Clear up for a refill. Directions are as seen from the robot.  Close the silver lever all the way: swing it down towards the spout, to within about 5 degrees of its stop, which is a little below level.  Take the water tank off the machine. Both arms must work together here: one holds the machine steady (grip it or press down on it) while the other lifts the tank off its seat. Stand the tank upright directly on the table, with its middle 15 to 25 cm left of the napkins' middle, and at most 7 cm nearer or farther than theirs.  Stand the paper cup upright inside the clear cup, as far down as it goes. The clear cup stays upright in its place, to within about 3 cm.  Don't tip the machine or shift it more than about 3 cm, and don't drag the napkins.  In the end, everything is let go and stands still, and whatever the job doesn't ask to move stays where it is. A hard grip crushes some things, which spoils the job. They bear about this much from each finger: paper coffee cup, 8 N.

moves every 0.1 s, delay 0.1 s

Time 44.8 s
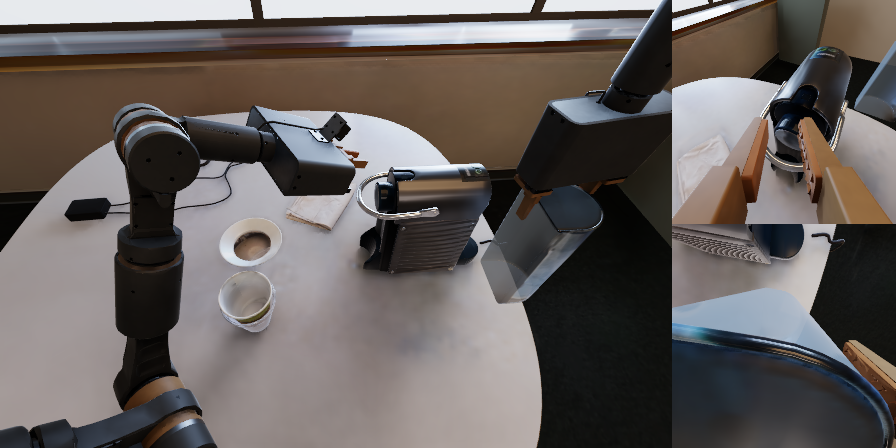C550 R570581321500600498598501522069e624488273 L503579346575547546552500415016e443610271 E500550

R465488487 L439504491499495501500
R470492490 L438503491500495501500
R475493492 L438503491500495500500
R483496495 L438504491500495500500
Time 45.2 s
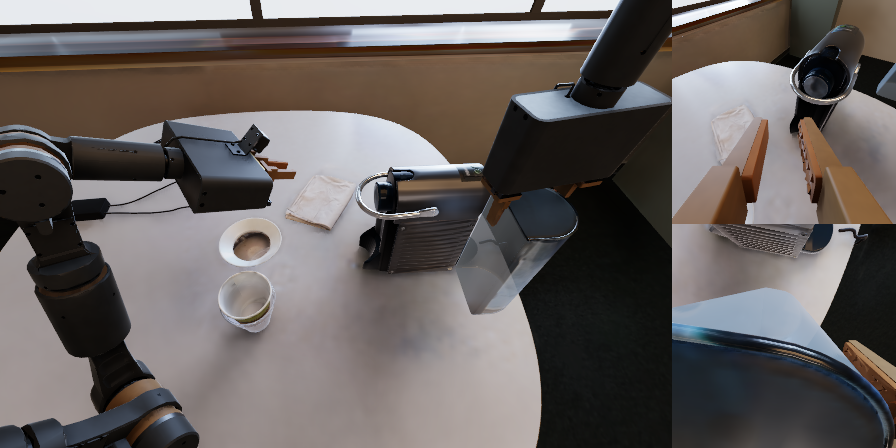C550 R556577316501600498597500522069e616483271 L476581341572548551558499419016e432615271 E500550

R490497497 L438504490500495501500e466508505
R496498499 L438503490499494501500e463507506
L437503491500494501500
L438503491500495501500
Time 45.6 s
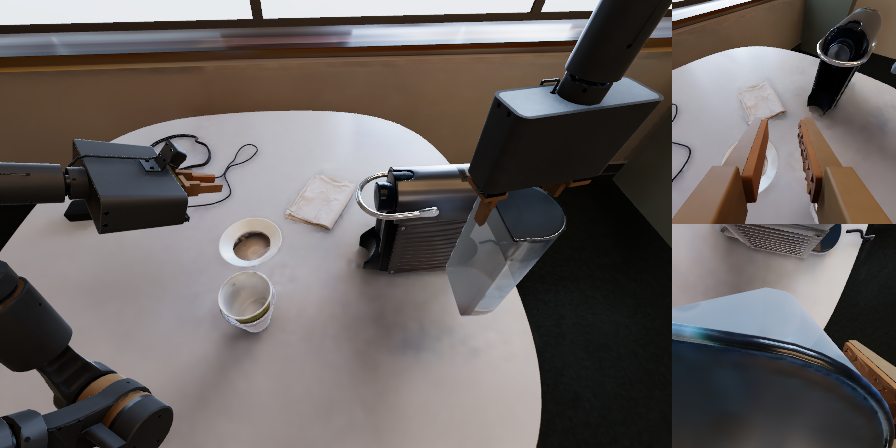C550 R554576315501600499597500522069e613482271 L449583337567549555564499423016e418618273 E500550

L438503491499495501500
L444502493500495501500
L451501494500495501500
L467501496500497500500
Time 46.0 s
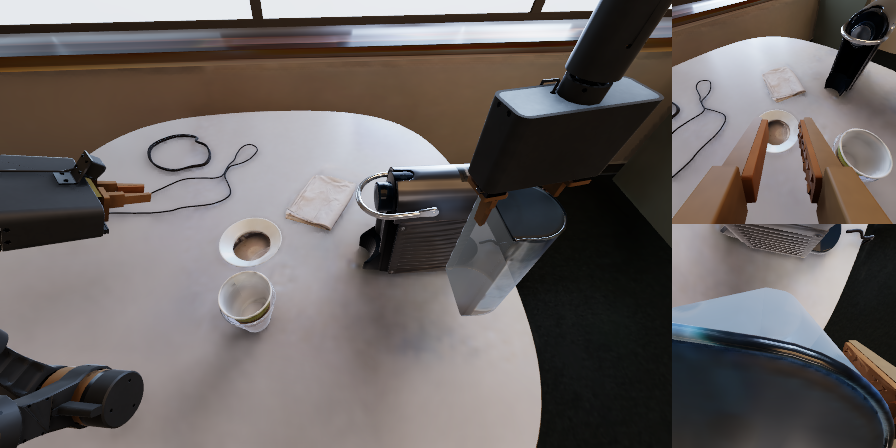C550 R554576315501600499597500522069e613482271 L425584333563551559569499428016e406619274 E500550

L480501498e482502497
L491502498e488502497
L497501500
hold
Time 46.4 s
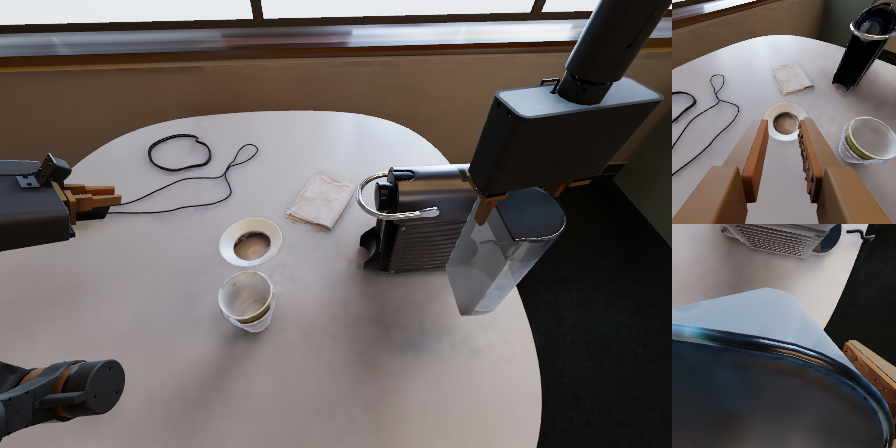C550 R554576315501600499597500522069e613482272 L420583332562550560570500428016e400619274 E500550

hold
B501503506
B502506512
B503509516
B503511519
B504512520
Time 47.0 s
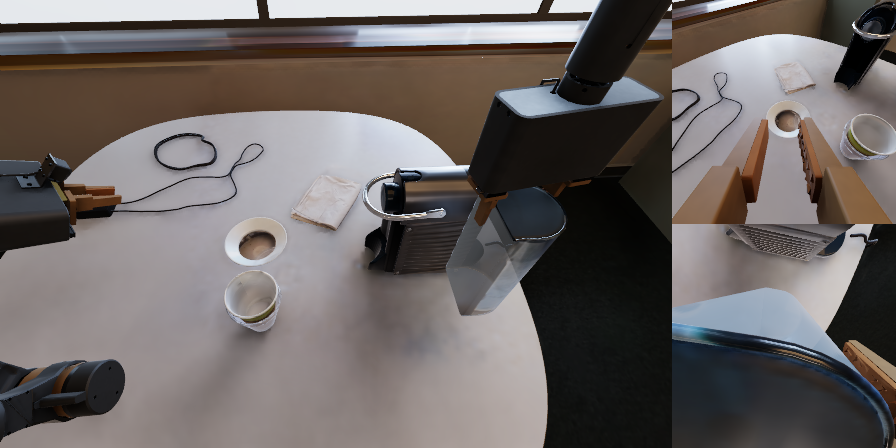C550 R554576315501600499597500522069e613482271 L420584332562550560570500428016e400619274 E500550

B504512520
B504512520
B504512520
B504512520
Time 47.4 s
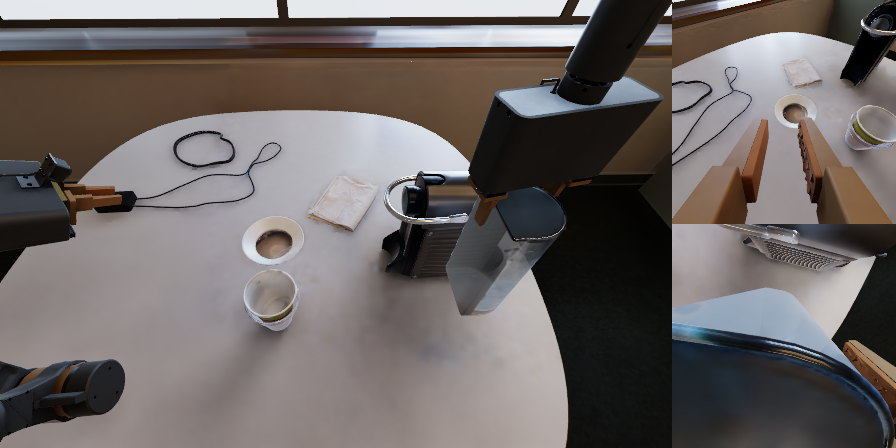C550 R554576315501600499597500522069e613482271 L420584332562550560570500428016e400619274 E500550

B504512520
B504512520
B504512521
B504512521
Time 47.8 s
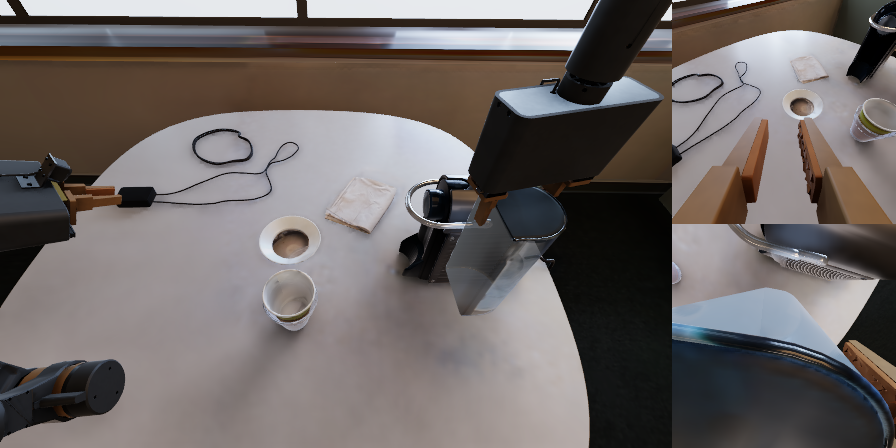C550 R554576315501600499597500522069e613482271 L420584332562550560570500428016e400619274 E500550

B505512521
B505512520
B505511520
B504511520
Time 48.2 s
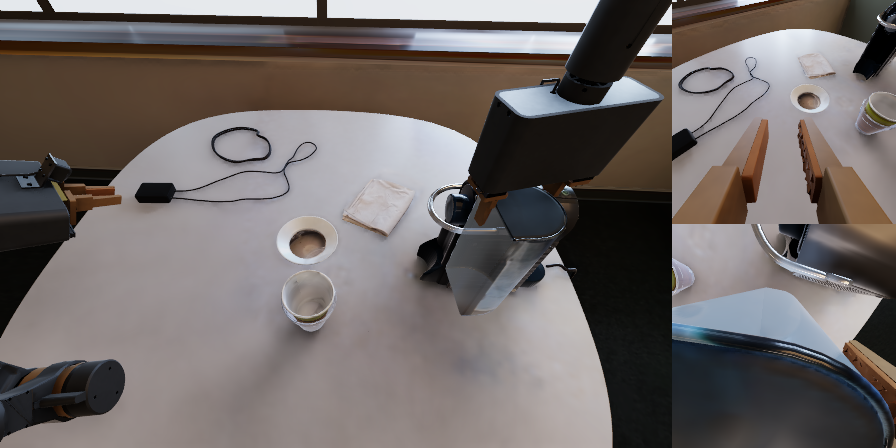C550 R554576315501600499597500522069e613482271 L420584332562550560570500428016e400619274 E500550

B504511520
B504512520
B504512520
B504512520
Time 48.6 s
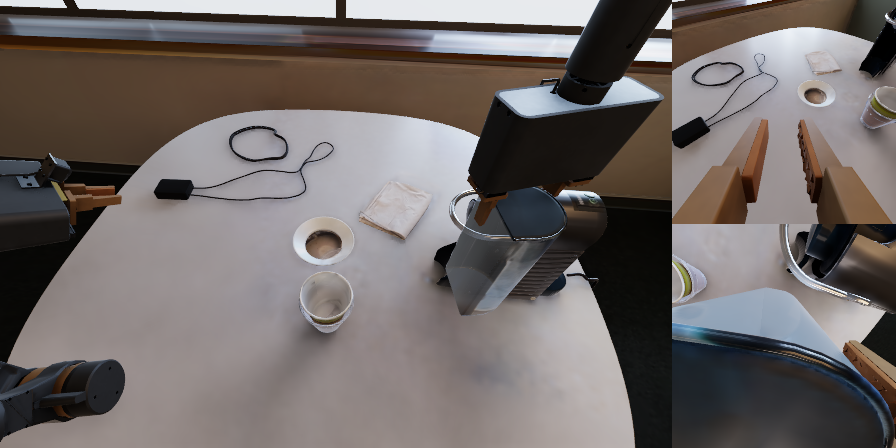C550 R554576315501600499597500522069e613482271 L420584332562550560570500428016e400619274 E500550

B504512520
B504512521
B503512521
B503512521
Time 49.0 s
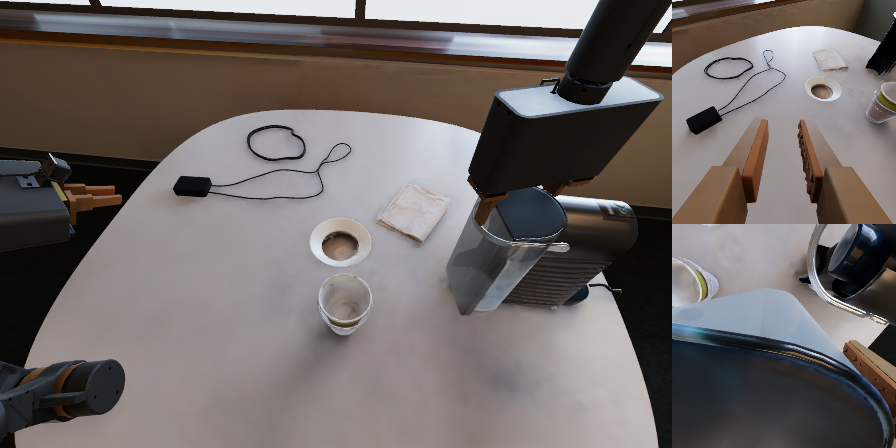C550 R554576315501600499597500522069e613482271 L420584332562550560570500428016e400619274 E500550

B503512520
B503512520
B503512520
B503513520
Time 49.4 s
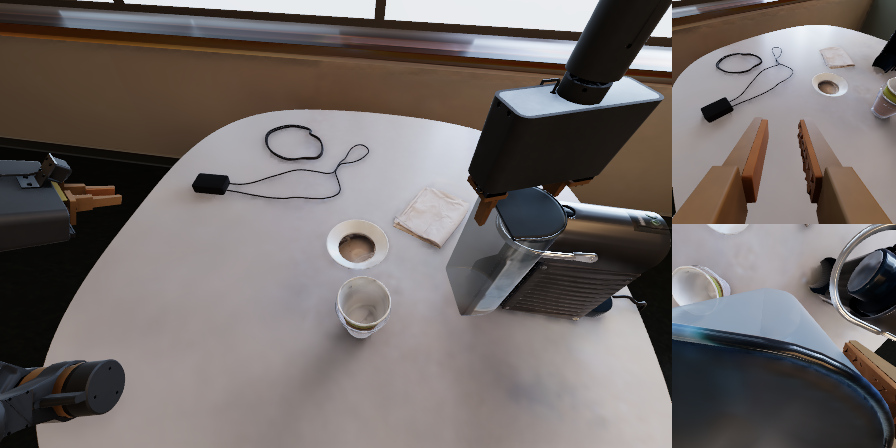C550 R554576315501600499597500522069e613482271 L420584332562550560570500428016e400619274 E500550

B502513520
B502513521
B502513521
B503512520
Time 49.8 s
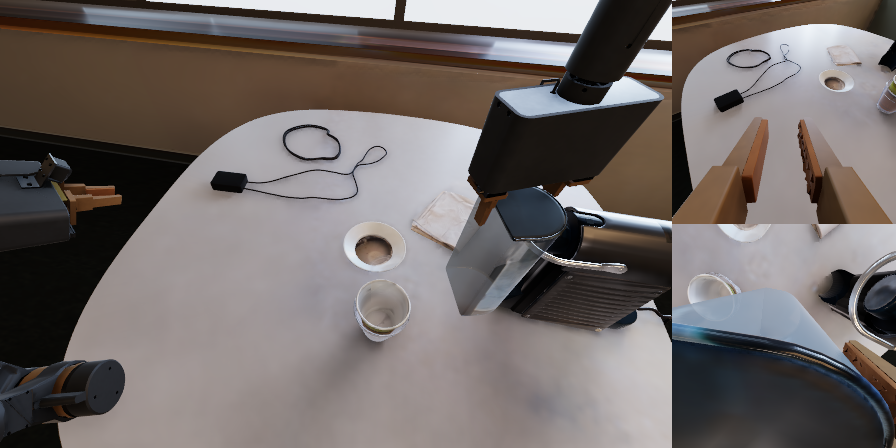C550 R554576315501600499597500522069e613482271 L420584332562550560570500428016e400619274 E500550

B503512520
B503512520
B502512520
B502513520
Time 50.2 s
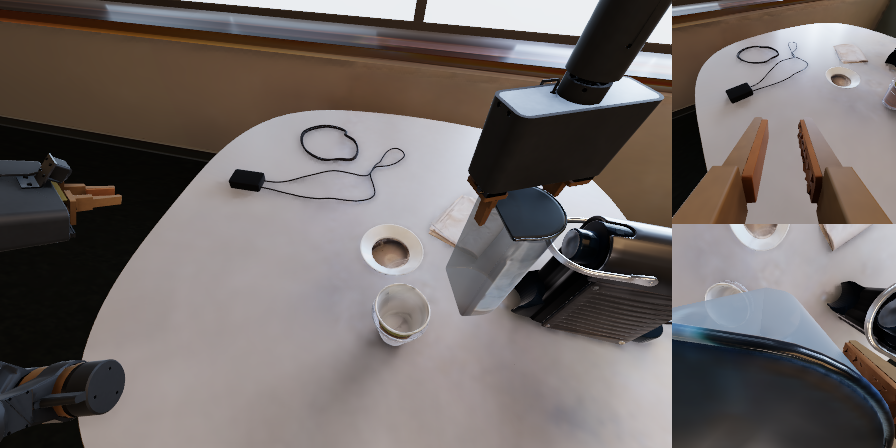C550 R554576315501600499597500522069e613482271 L420584332562550560570500428016e400619274 E500550

B502513521
B503513521
B503512520
B503512520
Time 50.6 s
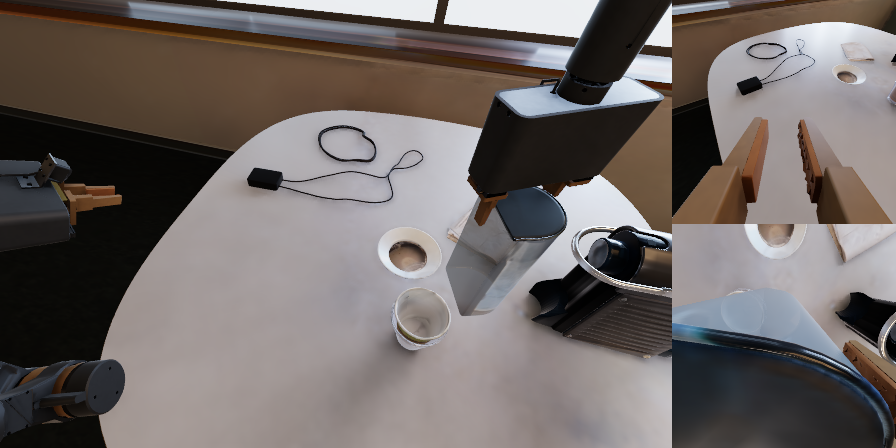C550 R554576315501600499597500522069e613482271 L420584332562550560570500428016e400619274 E500550

B503512520
B503513520
B503513521
B502513520
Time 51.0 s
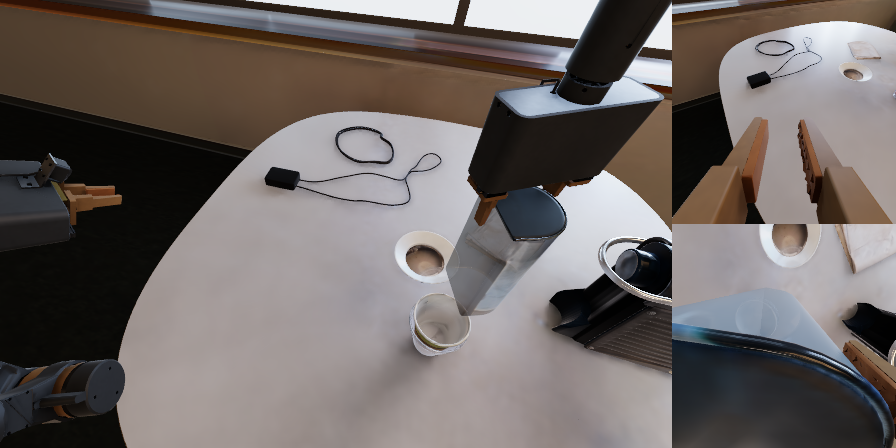C550 R554576315501600499597500522069e613482271 L420584332562550560570500428016e400619274 E500550

B502513520
B502512520
B503512520
B503512520
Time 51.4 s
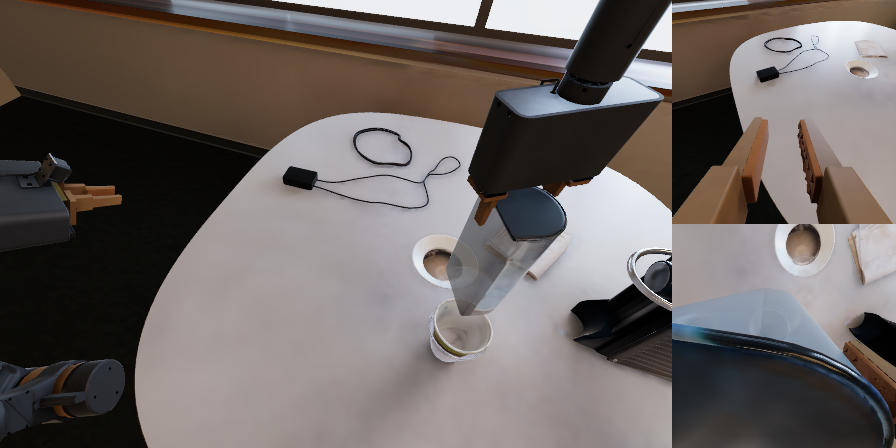C550 R554576315501600499597500522069e613482271 L420584332562550560570500428016e400619274 E500550

B503513521
B503513521
B503513521
B503513520
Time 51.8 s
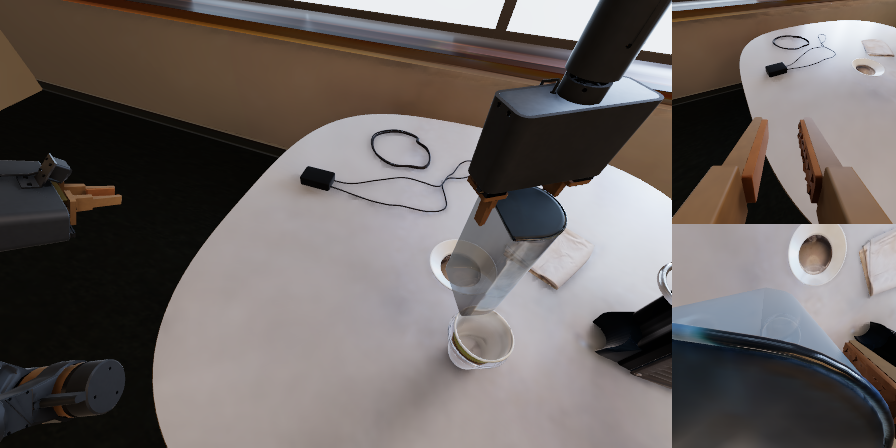C550 R554576315501600499597500522069e613482271 L420584332562550560570500428016e400619274 E500550

B503512520
B503512520
B502512520
B502513520
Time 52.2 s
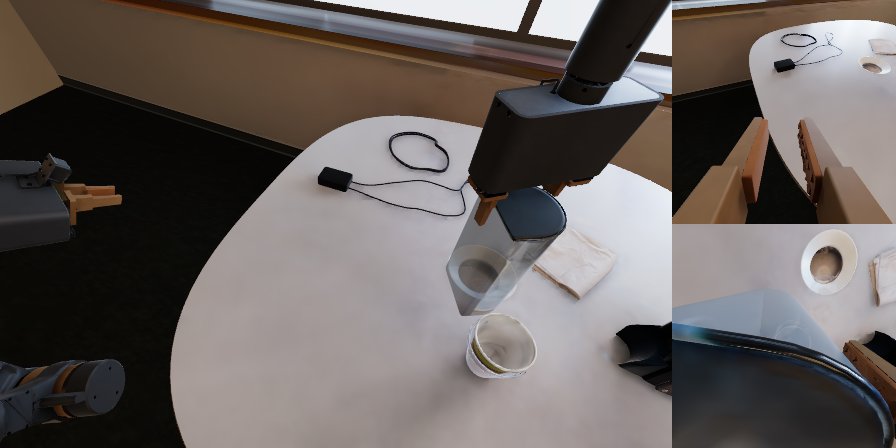C550 R554576315501600499597500522069e613482271 L420584332562550560570500428016e400619274 E500550

B503513520
B503513521
B503513520
B503512520
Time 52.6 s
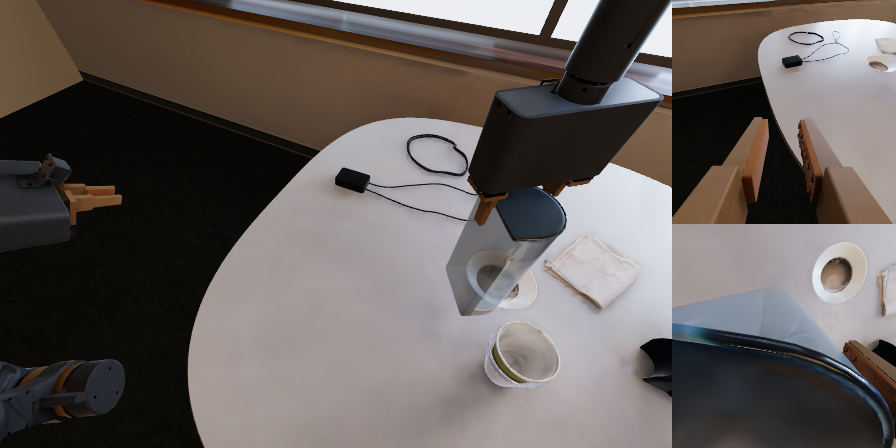C550 R554576315501600499597500522069e613482271 L420584332562550560570500428016e400619274 E500550

B503512520
B503512520
B502509515
B501507509
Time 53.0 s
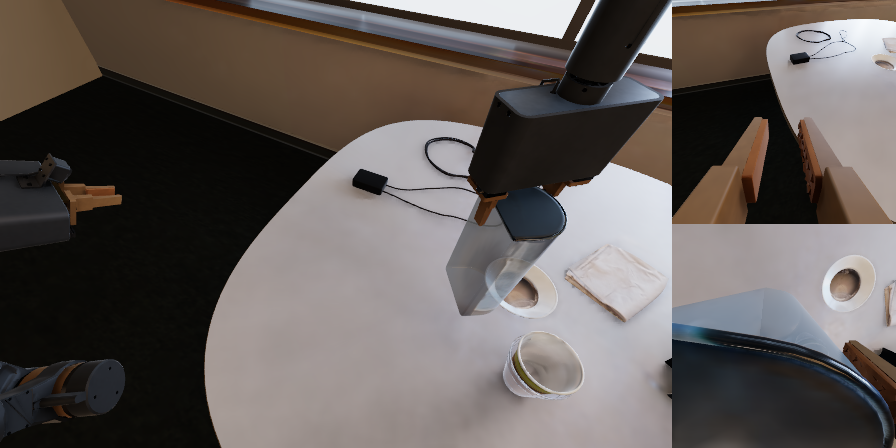C550 R554576315501600499597500522069e614482271 L420584332562550560570500428016e401619274 E500550

hold
hold
hold
hold
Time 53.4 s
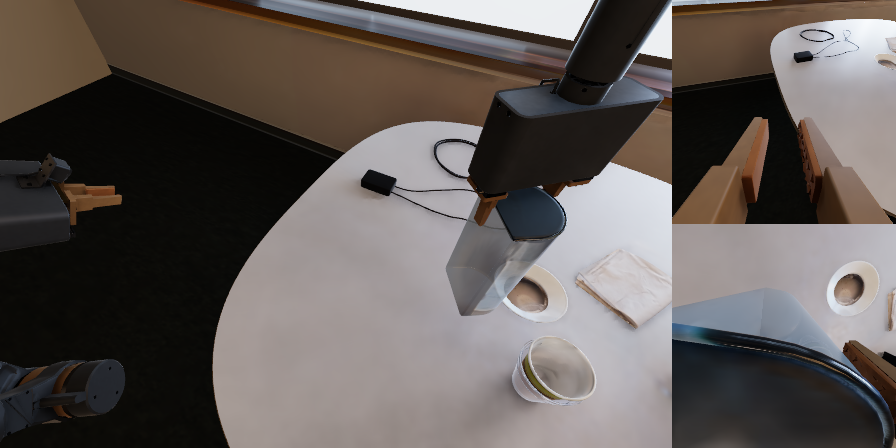C550 R554576315501600499597500522069e613482271 L420584332562550560570500428016e400619274 E498549

hold
E300470
E300470
E348490
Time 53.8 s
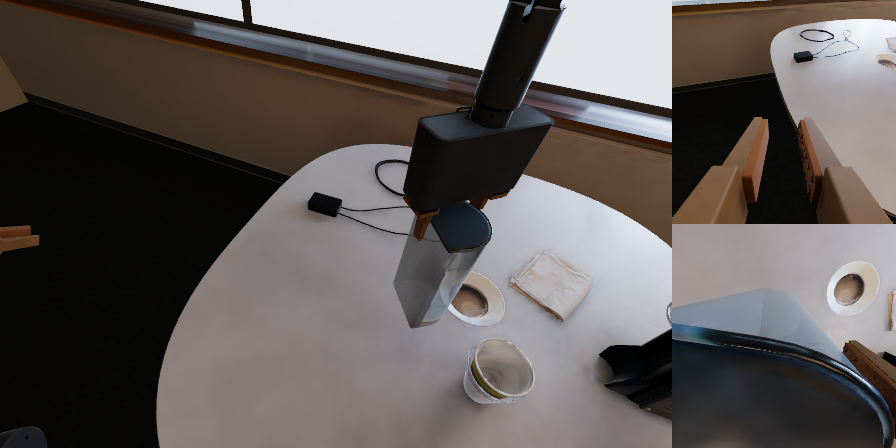C542 R521578330501600499582500557069e592484311 L390586296535550579592500460016e393621234 E483546

E418499
E480499
hold
hold
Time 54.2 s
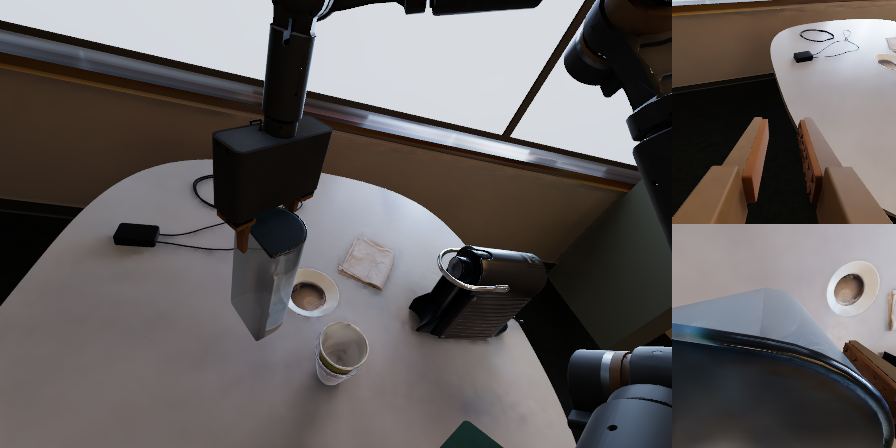C538 R495578332501600499564500577069e569486334 L378586264512550586599500486016e398622206 E460544

R501501504
R502501508500501499490
R505501518500504499490
R507501526500505500490
R509502536500506500490
R512502544500508500490
